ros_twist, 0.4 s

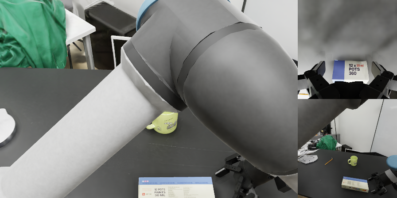R 380 -385 28, -4 62 -79, -100 -6 0, 85. Camera -76 -201 821, 71 3 -70, 4 -100 0

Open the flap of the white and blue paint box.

twist: {linear: {x: -0.002, y: 0.002, z: 0.001}, angular: {x: 0.00, y: 0.00, z: 0.00}}
gripper: {position: 0.085}
